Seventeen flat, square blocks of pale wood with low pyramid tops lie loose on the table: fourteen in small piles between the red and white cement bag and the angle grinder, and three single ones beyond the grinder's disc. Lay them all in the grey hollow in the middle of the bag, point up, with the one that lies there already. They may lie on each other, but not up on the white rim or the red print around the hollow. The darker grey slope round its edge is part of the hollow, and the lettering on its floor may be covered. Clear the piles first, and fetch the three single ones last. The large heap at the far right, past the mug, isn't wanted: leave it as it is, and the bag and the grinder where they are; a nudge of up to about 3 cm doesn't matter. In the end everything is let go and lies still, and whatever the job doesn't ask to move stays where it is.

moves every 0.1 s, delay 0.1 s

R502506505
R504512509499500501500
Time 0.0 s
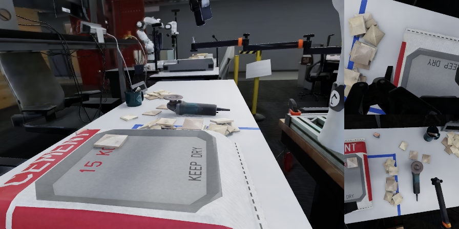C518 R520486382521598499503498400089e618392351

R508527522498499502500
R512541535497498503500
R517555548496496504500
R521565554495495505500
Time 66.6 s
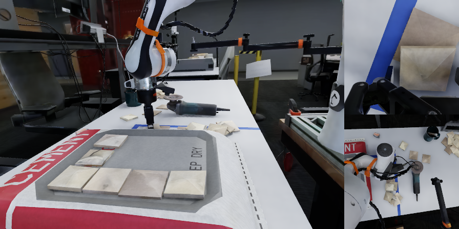C518 R472575435501600499517499402087e538429384

R502498499501500500462
R502498499501500500472
R502498499501500500481
R502499499500500500481
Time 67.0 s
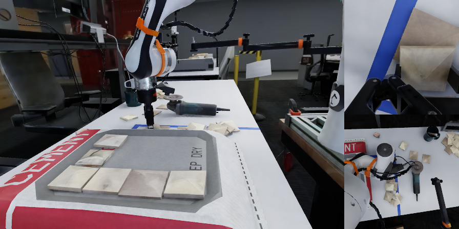C518 R472575435501600499517499402067e538429384

R501499499500500500481
hold
hold
hold
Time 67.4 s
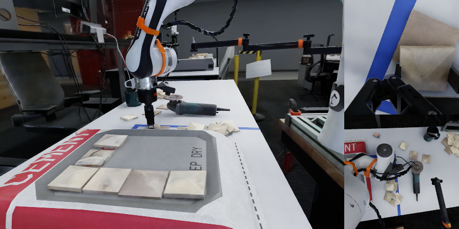C518 R473574435501600499517499402067e539428383

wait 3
R500494500
R500488500
R500474495
R500461489500501499490
R501448471500503499490
R502439455499506498490
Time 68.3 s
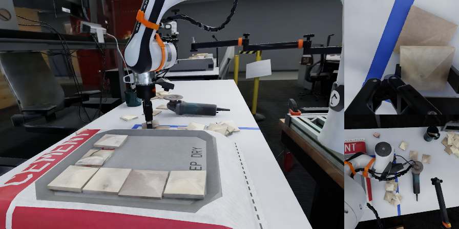C518 R471568434499600500518500402067e541424381

R503440434499509497490
R505445421499510497490
R507457413500511497490
R508468410500512497490
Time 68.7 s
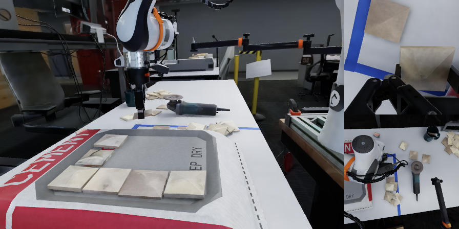C518 R467552416498600499511499401067e547413371

R509479410501513496490
R507486412501513497490
R505494414502513497490
R502500415502513498490
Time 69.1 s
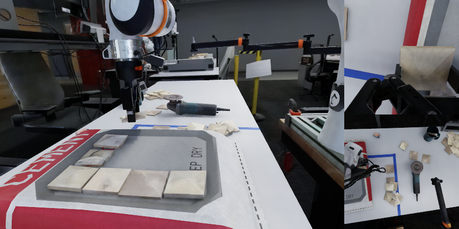C518 R467546387499600498499498400067e554405360

R500508421502511499490
R497514426502510500490
R497520441502508500490
R495525455502506499490
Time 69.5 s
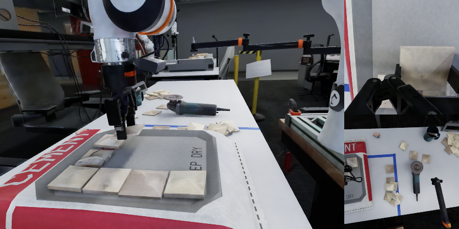C518 R468547361500600498489498401067e555404352

R494526475503504499490
R493527489503503499490
R492521498502502500490
R492514502
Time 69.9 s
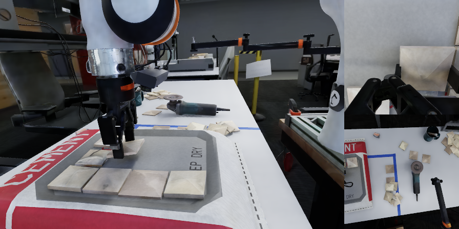C518 R469553351500600499486499401067e553406348

R491509502
R491505501
R491505501
R491505501
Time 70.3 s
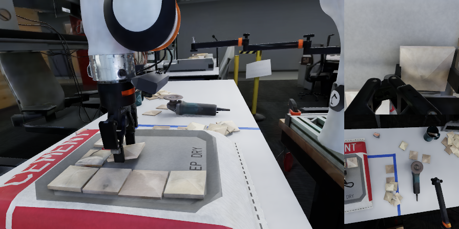C518 R469555351500600499486499401067e551407348

R492505501
R494505502
R496504502
R498502501
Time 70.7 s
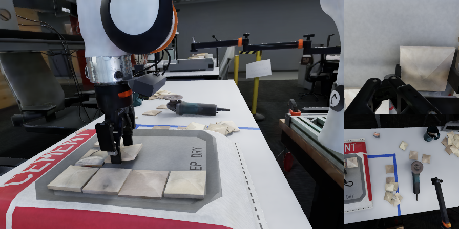C518 R467556351500600500485500401067e550408348

hold
hold
R502498499
R502498500
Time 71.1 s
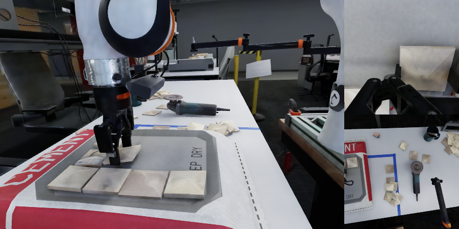C518 R466556351500600500485500401067e549409348

R502498500
R502498500
R502498500
R502498500
R502498500
R502498500500500499522
R502497500500500499522
R504491503500500499522
R506484506500500499514
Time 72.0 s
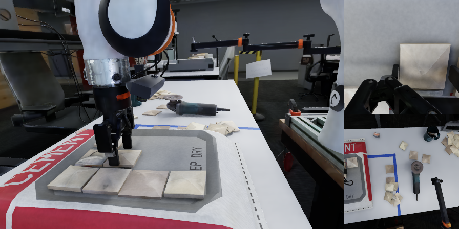C518 R466556351500600500485500401079e549408348

R518477522501502499505
R530473538503503500500
R546475557504505500500
R557479567505507499500
